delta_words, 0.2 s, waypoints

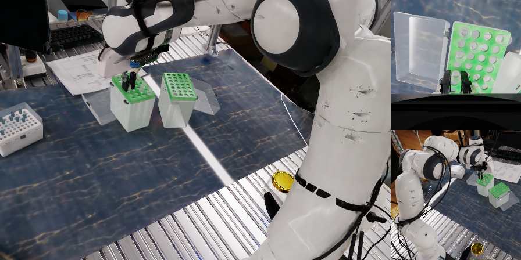R -54 620 768, 1 100 0, 69 0 73, 14. Camera 774, 16 69 71, 97 -23 0

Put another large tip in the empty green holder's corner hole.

R right 5 up 54 near 4 tipnear 1 tipright 1 close 5
